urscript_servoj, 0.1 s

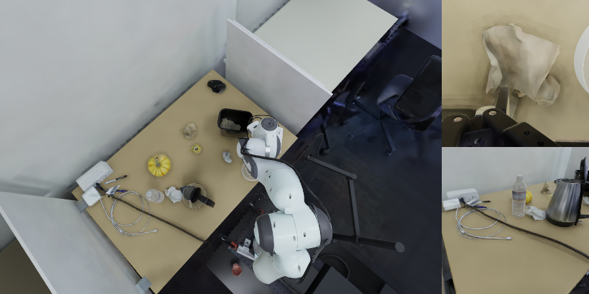R joints -9 6 -35 -132 7 137 -80, 376 -357 100, 0 1 -100, -51 86 1, 84. Camera 273 49 1300, 21 -22 -95, -75 -66 -1
servoj([-0.1548, 0.1131, -0.6082, -2.3071, 0.1308, 2.3993, -1.4005])
rq_move(11)

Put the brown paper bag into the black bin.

servoj([-0.1701, 0.1716, -0.6038, -2.2276, 0.1712, 2.3663, -1.4485])
